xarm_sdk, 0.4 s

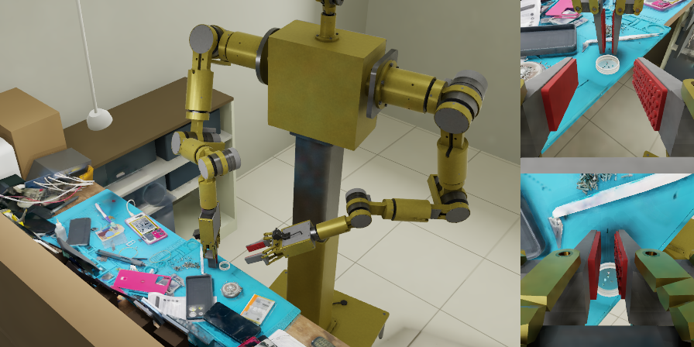R 408 -143 25, -2 0 -100, -93 -37 1, 11. L 357 -38 65, 43 -80 -42, -88 -47 -1, 44. Base. Camera 1494 695 1283, -70 -43 -56, -52 85 0
right.set_servo_cartesian([407.7, -142.6, 24.8, 179.2, 0.4, -68.1])
right.set_gripper_position(110)
left.set_servo_cartesian([356.6, -38.2, 65.3, -178.9, -64.9, -62.7])
left.set_gripper_position(449)
base.move(0.0, 0.0, 0.0)

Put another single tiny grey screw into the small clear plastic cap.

right.set_servo_cartesian([408.0, -144.4, 20.4, 179.3, 0.5, -68.0])
right.set_gripper_position(122)
left.set_servo_cartesian([356.6, -38.1, 65.3, -178.6, -64.8, -63.0])
left.set_gripper_position(466)
